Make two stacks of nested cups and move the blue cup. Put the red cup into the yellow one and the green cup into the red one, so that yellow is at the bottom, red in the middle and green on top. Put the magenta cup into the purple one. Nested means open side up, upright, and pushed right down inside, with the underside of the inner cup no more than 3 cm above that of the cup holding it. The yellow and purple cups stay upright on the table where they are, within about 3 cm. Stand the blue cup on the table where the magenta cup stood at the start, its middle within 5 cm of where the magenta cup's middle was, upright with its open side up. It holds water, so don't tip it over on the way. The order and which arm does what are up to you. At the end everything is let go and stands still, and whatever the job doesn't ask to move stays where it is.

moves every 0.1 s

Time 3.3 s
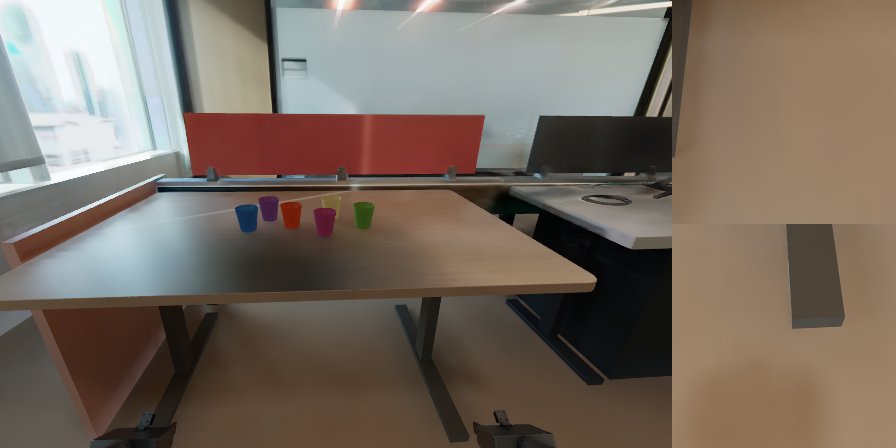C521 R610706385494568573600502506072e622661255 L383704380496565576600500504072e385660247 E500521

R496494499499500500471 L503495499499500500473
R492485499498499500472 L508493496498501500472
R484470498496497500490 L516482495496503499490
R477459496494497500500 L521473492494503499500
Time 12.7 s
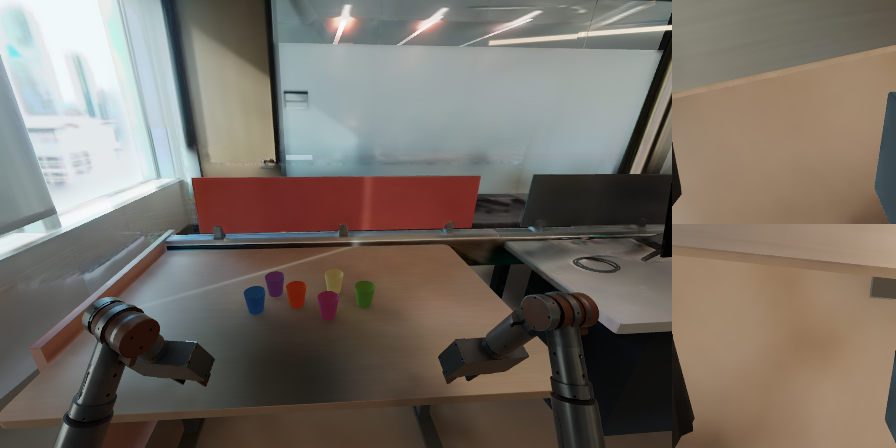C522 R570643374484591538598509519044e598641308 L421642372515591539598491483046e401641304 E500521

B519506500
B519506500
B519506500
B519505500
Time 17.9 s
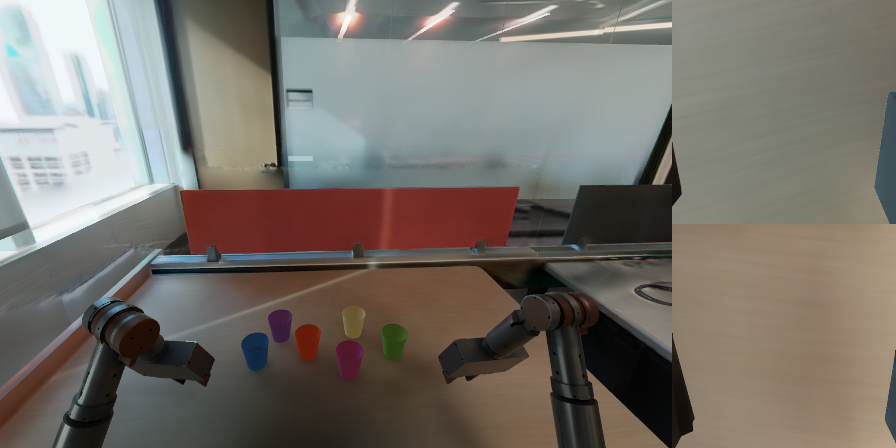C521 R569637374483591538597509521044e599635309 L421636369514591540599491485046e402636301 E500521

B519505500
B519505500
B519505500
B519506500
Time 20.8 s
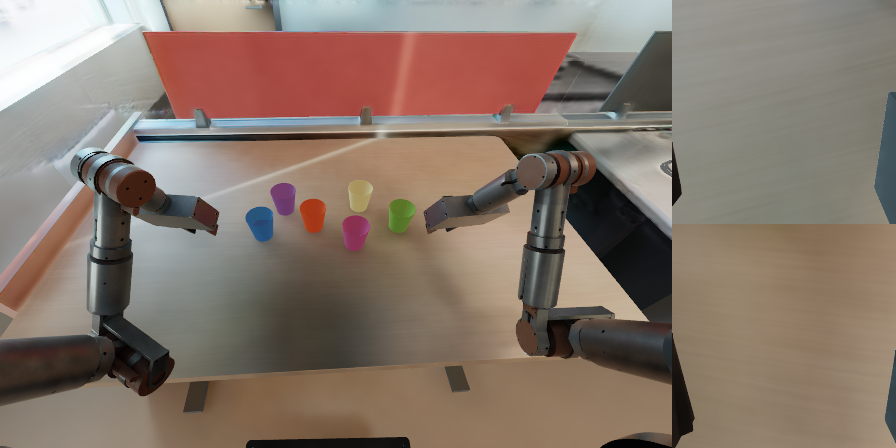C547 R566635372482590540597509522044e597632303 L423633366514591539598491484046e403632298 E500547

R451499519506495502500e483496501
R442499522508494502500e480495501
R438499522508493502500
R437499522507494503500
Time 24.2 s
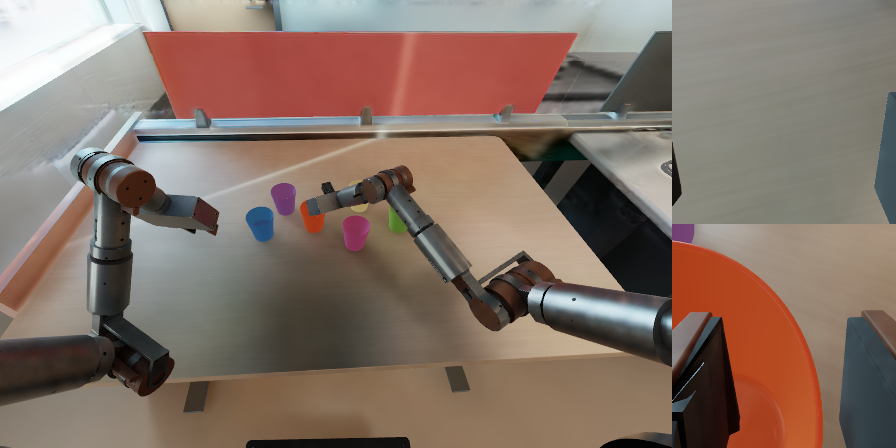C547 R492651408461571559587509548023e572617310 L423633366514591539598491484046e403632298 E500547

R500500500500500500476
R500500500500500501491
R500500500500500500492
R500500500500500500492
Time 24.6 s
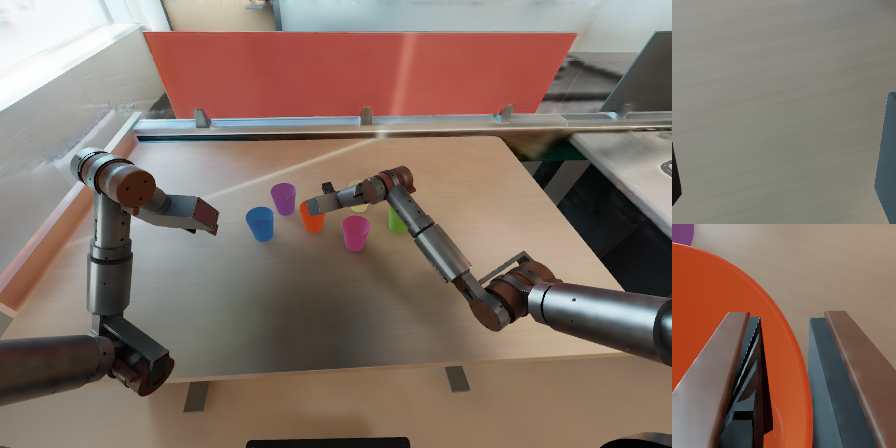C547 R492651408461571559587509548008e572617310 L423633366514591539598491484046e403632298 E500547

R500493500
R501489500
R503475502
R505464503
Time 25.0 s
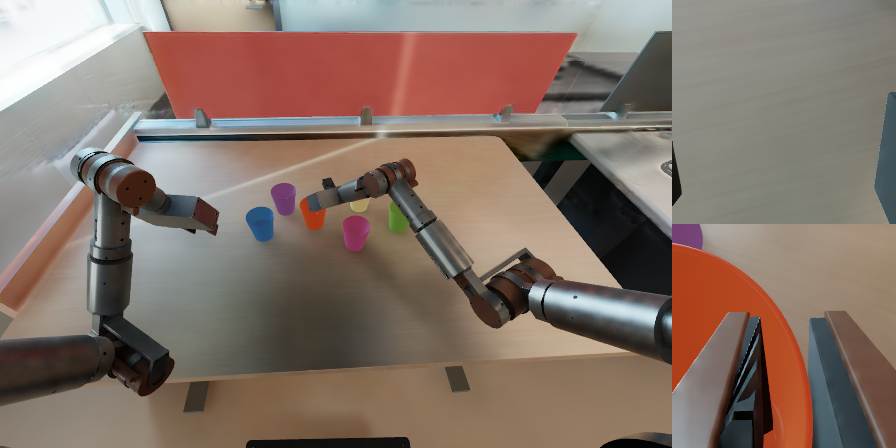C547 R492645408461571558587509548004e573615312 L423633366514591539598491484046e403632298 E500547

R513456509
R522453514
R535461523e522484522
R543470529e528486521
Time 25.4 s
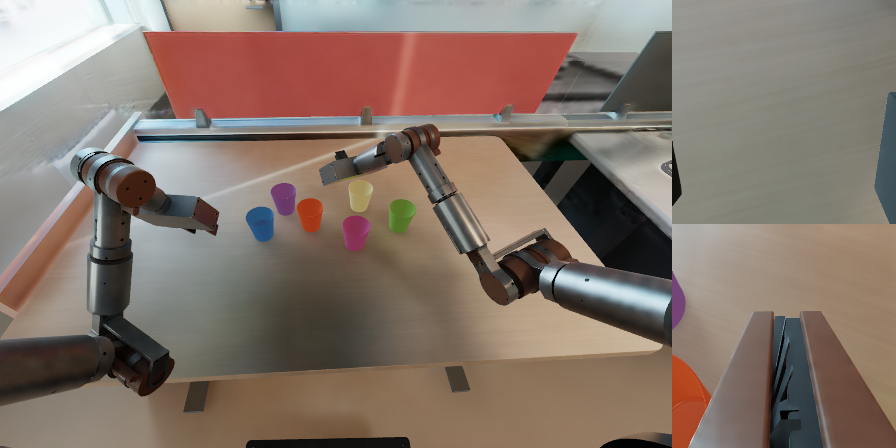C547 R501629413460571559587509549000e577610318 L423633366514591539598491484046e403632298 E500547

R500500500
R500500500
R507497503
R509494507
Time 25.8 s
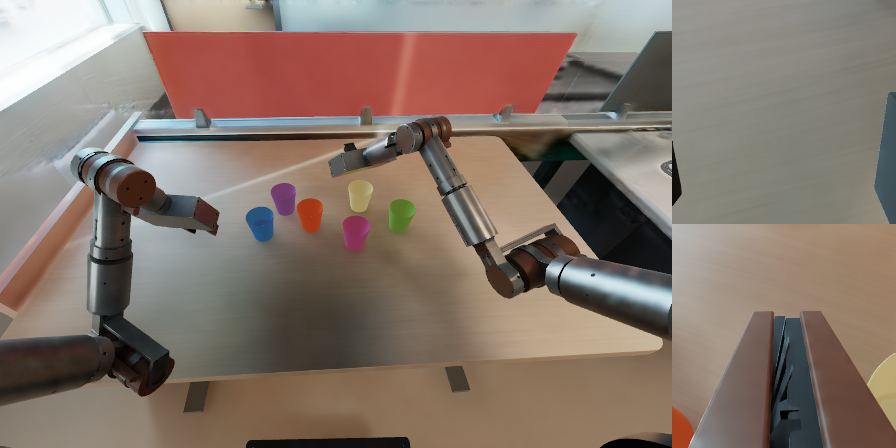C547 R506626418461570559587509548000e579608320 L423633366514591539598491484046e403632298 E500547

hold
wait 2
R497501495500499500540
R493502491500499500540
R485507480500500500527
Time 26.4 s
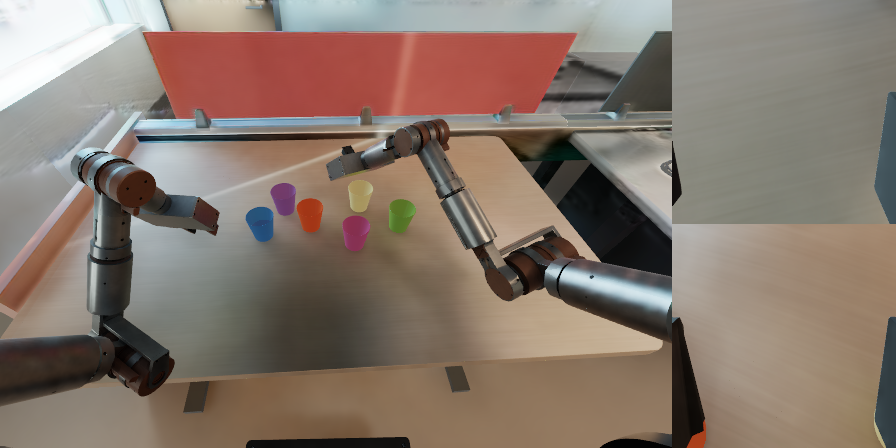C547 R504627414460570559587509548040e579610319 L423633366514591539598491484046e403632298 E500547

R478510470
R475512466
R476511466
R483508475
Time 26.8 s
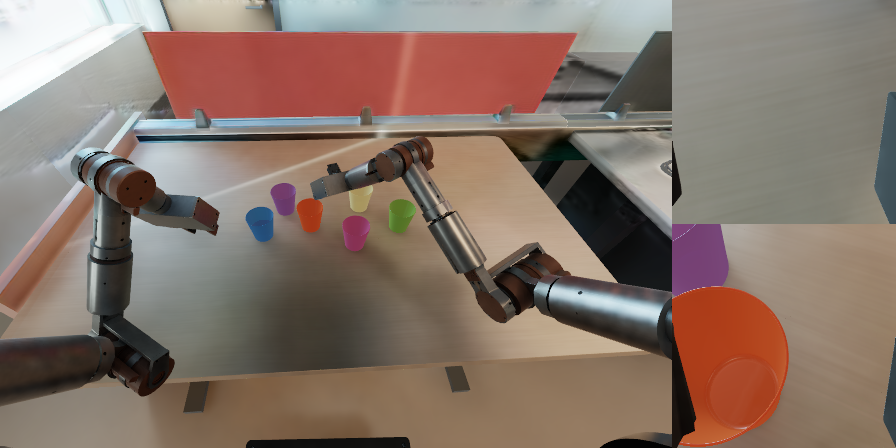C547 R495631401460570559587509549043e575616312 L423633366514591539598491484046e403632298 E500547

R489505485
R495503493
R498501498
hold
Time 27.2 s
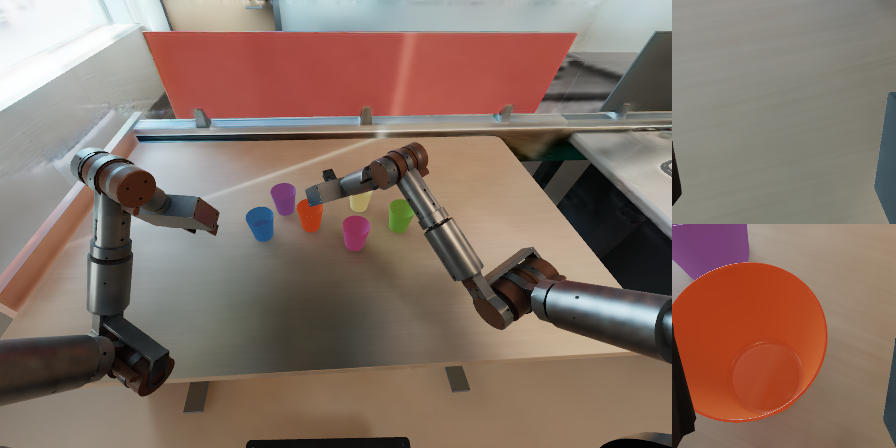C547 R493632398460570559587509549043e574617311 L423633366514591539598491484046e403632298 E500547

hold
R499502503
R498506507
R496513516
R494519522
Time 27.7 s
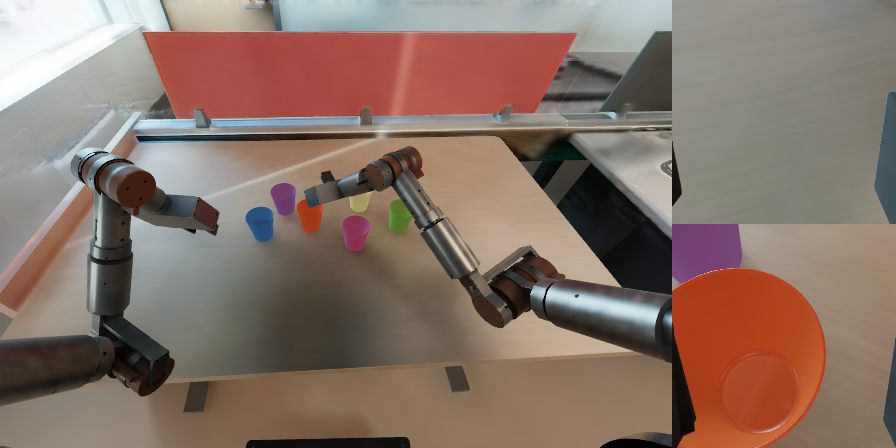C547 R491637403460571559587509549043e573616311 L423633366514591539598491484046e403632298 E500547

R494521521
R495521517e499489508
R497523509e503495505
R501524503
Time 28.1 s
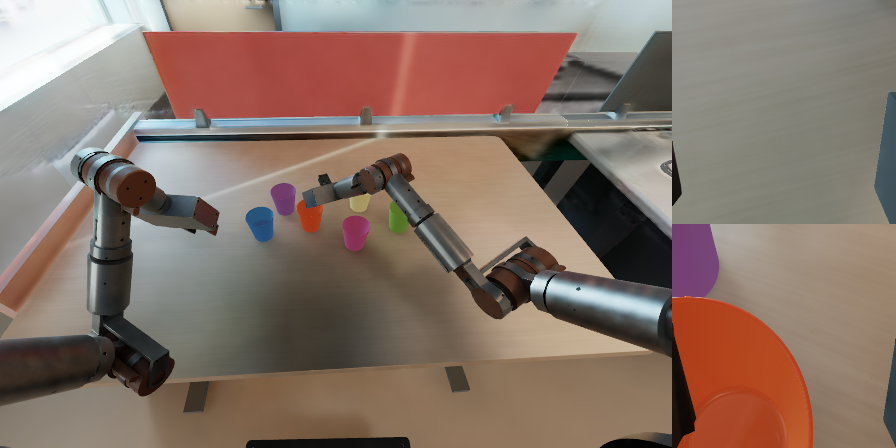C547 R489644409460570559587509549043e573613313 L423633366514591539598491484046e403632298 E500547

R501519500
R500514499
R500507500
hold
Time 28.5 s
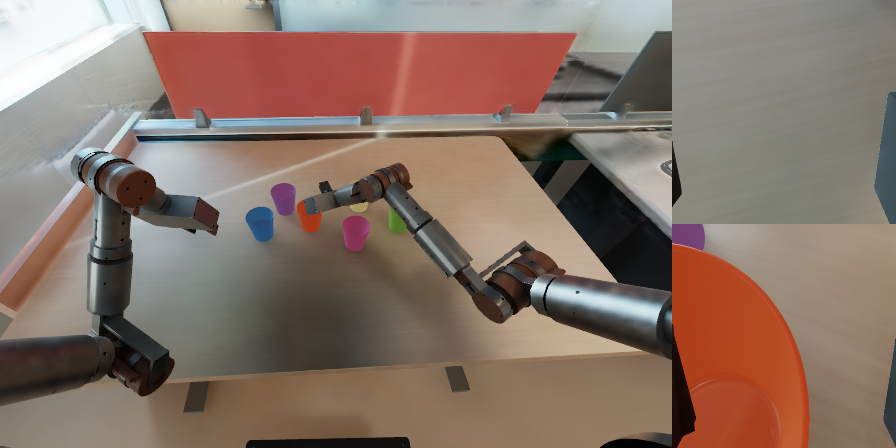C547 R490651409460570559587509548043e573615312 L423633366514591539598491484046e403632298 E500547

hold
hold
R500500500499500500460
R500500500499500500460
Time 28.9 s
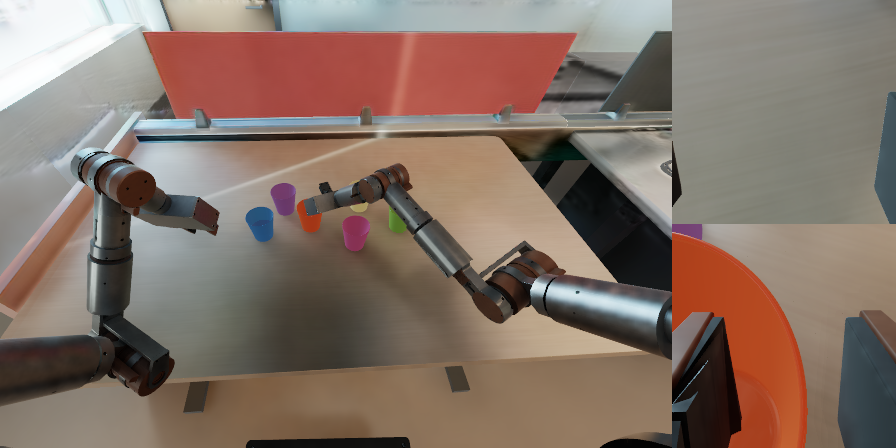C547 R490651409460571558587509548015e573615312 L423633366514591539598491484046e403632298 E500547

R500499500500500500477
R500499500500500500491
R500500500500500500491
R500500500500500500491
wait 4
R500494500
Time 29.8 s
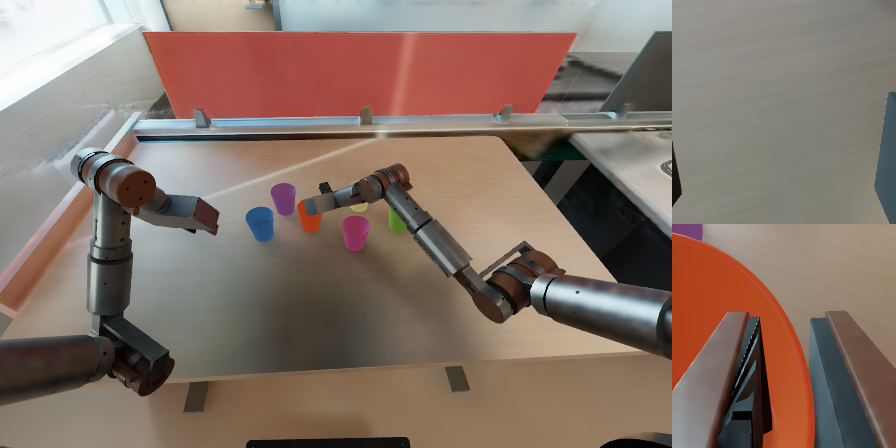C547 R490651409460571558587509548009e573615312 L423633366514591539598491484046e403632298 E500547

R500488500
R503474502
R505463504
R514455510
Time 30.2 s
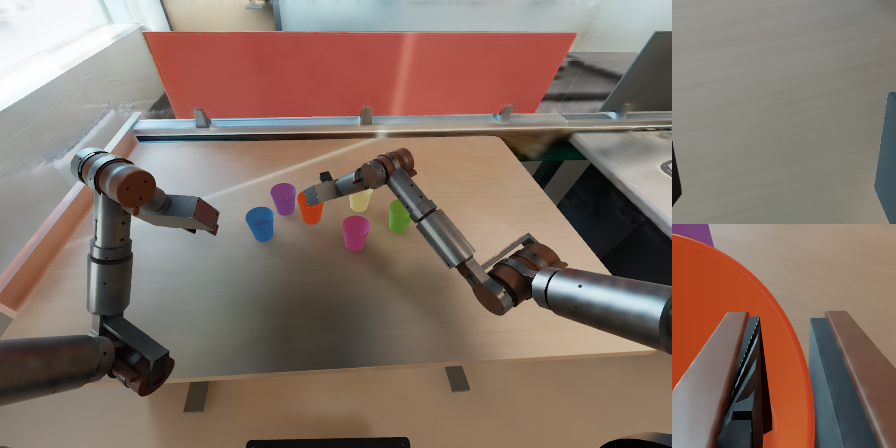C547 R491640409460571558587509549009e574611315 L423633366514591539598491484046e403632298 E500547

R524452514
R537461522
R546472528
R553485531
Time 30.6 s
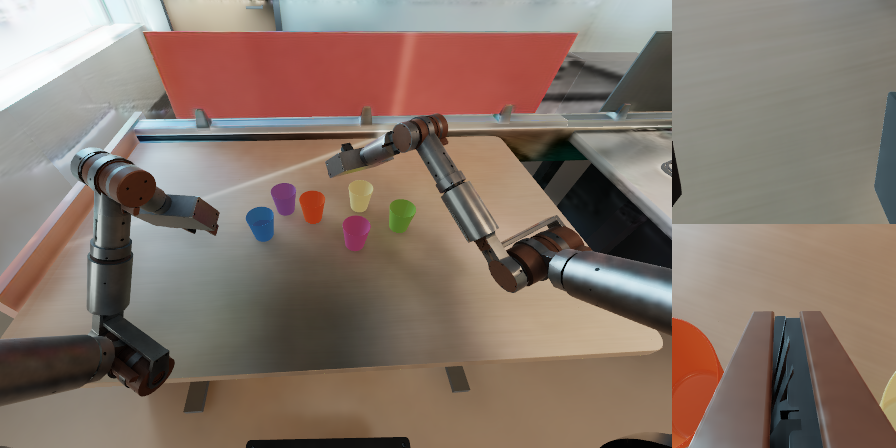C547 R507625419460571558587509549000e581606322 L423633366514591539598491484046e403632298 E500547

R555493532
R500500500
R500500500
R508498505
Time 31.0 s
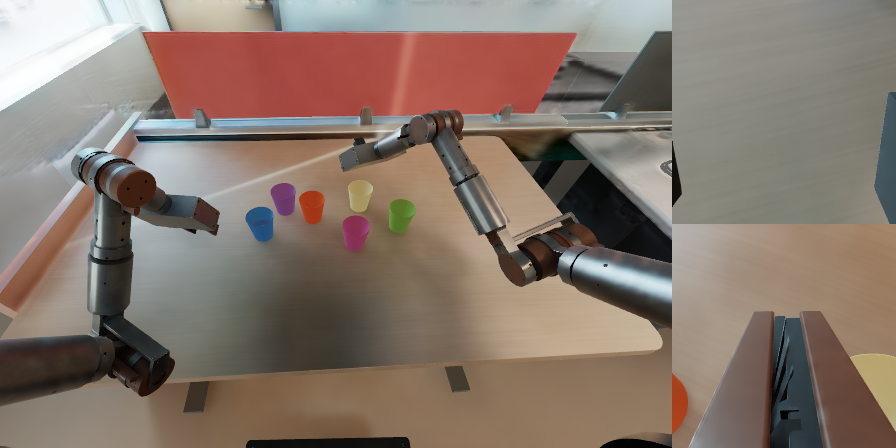C547 R513625422459571558586509549000e585605324 L423633366514591539598491484046e403632298 E500547

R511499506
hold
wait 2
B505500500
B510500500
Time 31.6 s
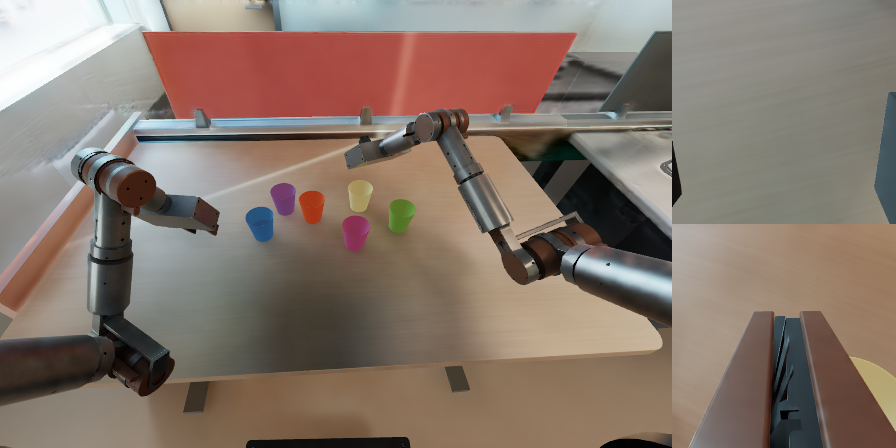C547 R516624425460571558587509548000e587605325 L423633366514591539598491484046e403632298 E500547

B515500500
B518500500
B519500500
B520500500
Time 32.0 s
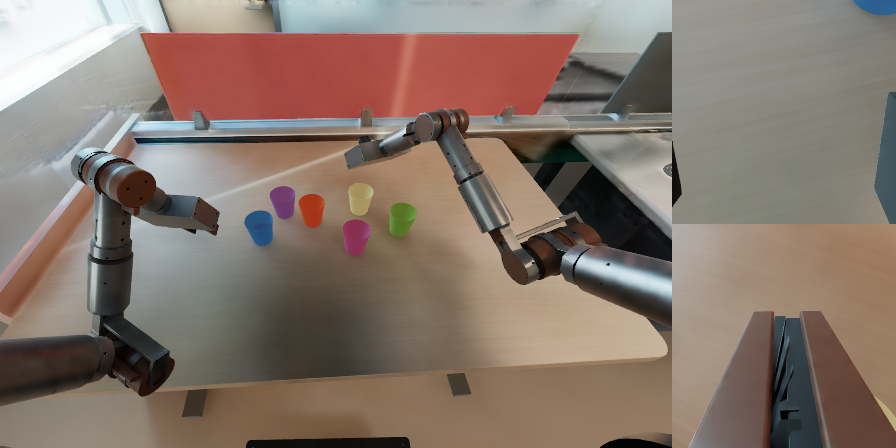C546 R518621426461571558587509548000e588602327 L424630369515591539598491483046e404629301 E500547

B520500500
B520500500
B520500500
B519500500
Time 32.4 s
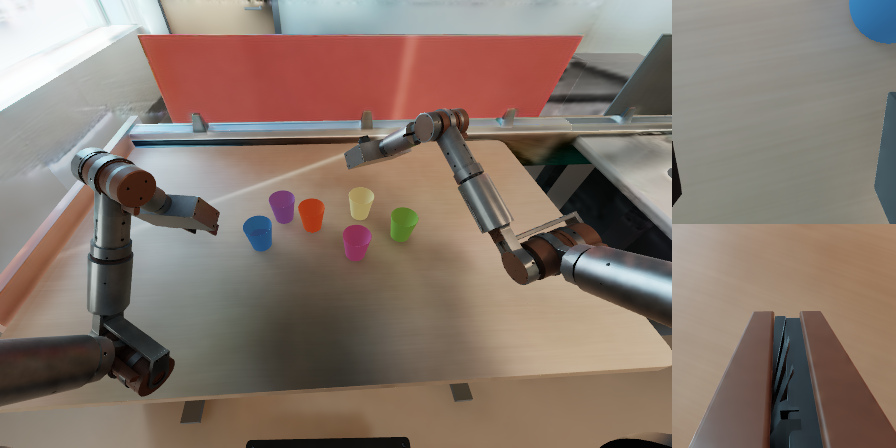C548 R517625425460571558587509548000e588606325 L424634366514591539598491484046e404633298 E500547

B519500500
B519500500
B519500500
B520500500
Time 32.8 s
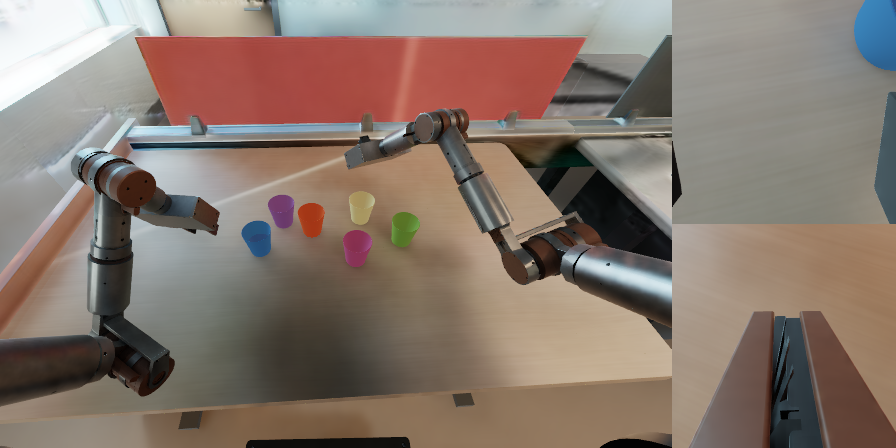C547 R518625424461571559588509547000e587605323 L424634366515591539598491483046e403633298 E500547

B520500500
B520500500
B519500500
B519500500
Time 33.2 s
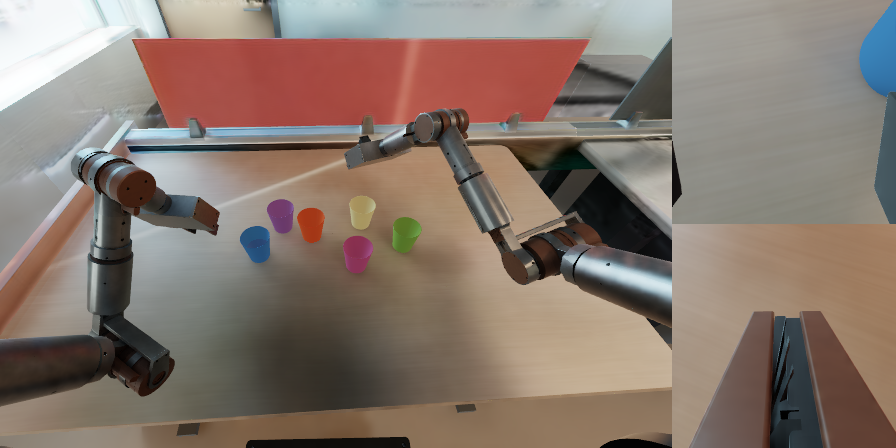C548 R517626425460571558587509548000e588606325 L424635366514591539598491484046e404634298 E500547

B519500500
B519500500
B520500500
B520500500
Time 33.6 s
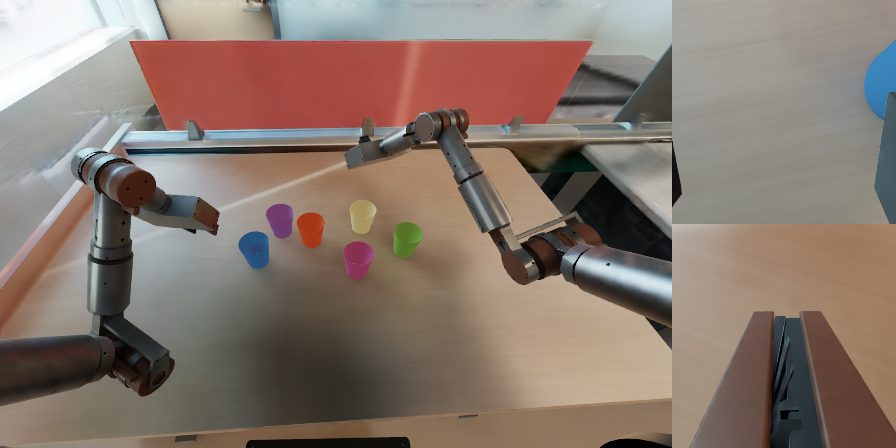C548 R518626426461571559588509548000e588606326 L424635368515591539598491483046e404634300 E500547

B520500500
B520500500
B519500500
B519500500
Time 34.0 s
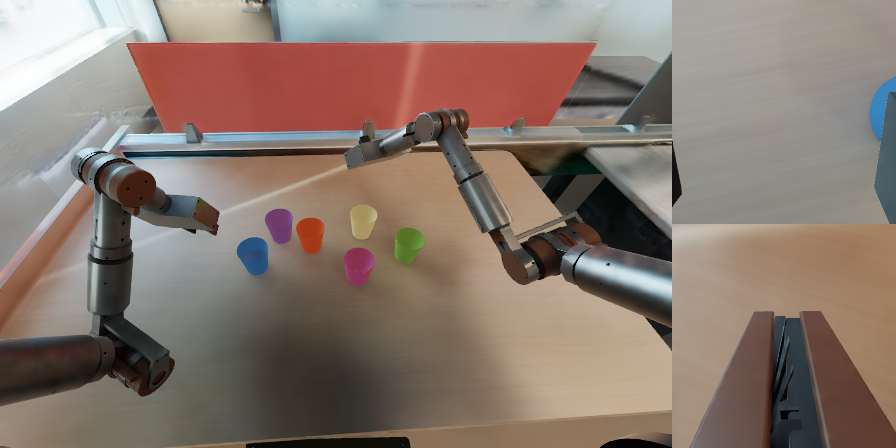C548 R516625424461571559588509547000e586605324 L422634367515591539598491483046e402633299 E500547

B519500500
B519500500
B520500500
B520500500
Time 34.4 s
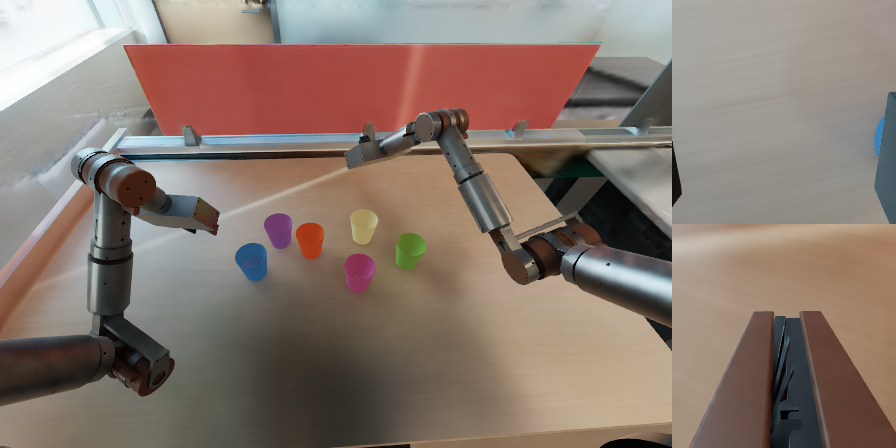C547 R517623426461571559588509547000e586603325 L423632369515591539598491483046e402631301 E500547

B515500500
B510500500
hold
hold
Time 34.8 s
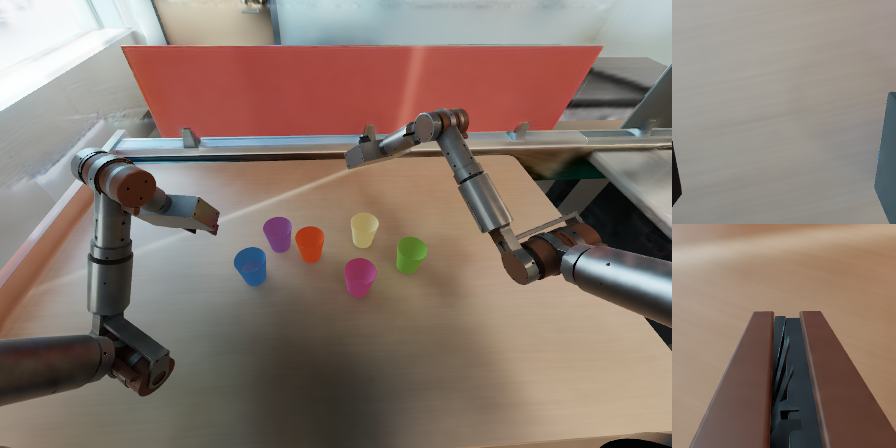C547 R514622422461571559587509548000e584602322 L421630364515591539598491483046e400630296 E500547

hold
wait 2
R497501495499499499540
R494502489497499499540
R486504475493499497527
